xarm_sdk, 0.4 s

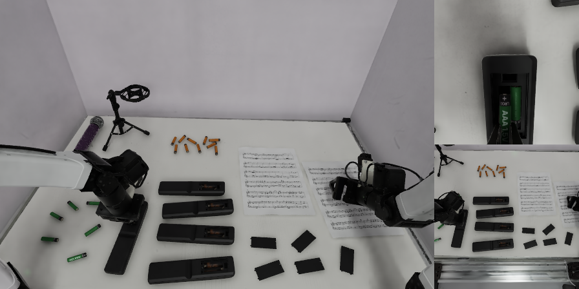R 378 -401 32, 81 5 -58, 5 99 16, 94. L 248 240 37, 23 -1 -97, -11 -99 -1, 9. Camera -176 7 670, 76 0 -65, 1 -100 2
right.set_servo_cartesian([378.3, -400.8, 31.7, 164.9, 53.1, 164.8])
right.set_gripper_position(850)
left.set_servo_cartesian([248.4, 239.8, 37.0, -179.1, -13.5, -6.7])
left.set_gripper_position(82)

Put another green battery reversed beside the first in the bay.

right.set_servo_cartesian([378.3, -400.8, 31.8, 164.9, 53.2, 164.8])
left.set_servo_cartesian([257.4, 239.8, 37.9, -178.3, -15.3, -6.9])
left.set_gripper_position(0)
